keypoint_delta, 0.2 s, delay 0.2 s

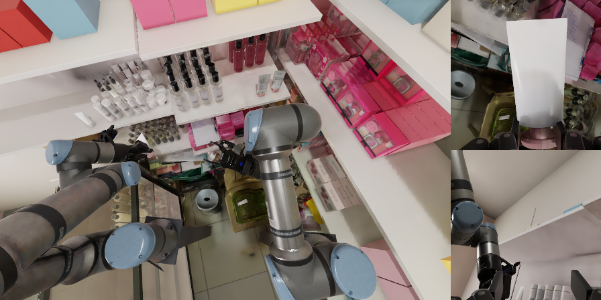R -103 613 276, -79 -60 14, 35 -26 90, 72. L -387 678 300, 41 85 34, 72 -53 45, 37. Camera 650, -5 91 41, 100 6 0

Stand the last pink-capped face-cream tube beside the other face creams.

R501501499498500497501498505 L558468511494519452541477510
